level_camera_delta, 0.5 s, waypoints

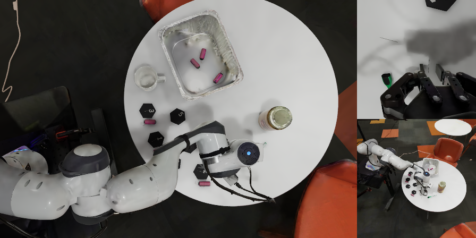R 208 1195 -20, 1 100 1, -68 0 74, 32. Camera 1207, 0 100 9, 100 0 0

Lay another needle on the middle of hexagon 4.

R504503500500499498499
